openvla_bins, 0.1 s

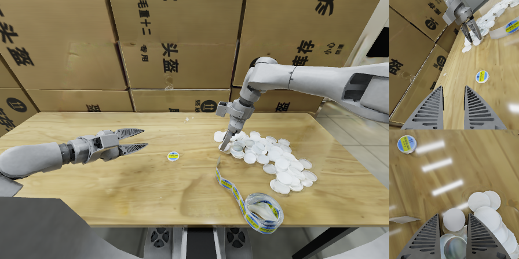R 144 68 770, -22 72 65, 34 -57 75, 64. L -211 36 634, 56 -12 82, 30 95 -6, 48. Base. Camera 564, 1 -79 -62

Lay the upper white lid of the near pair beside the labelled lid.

128 130 129 128 128 128 135 128 128 128 128 128 128 100 128 128 128
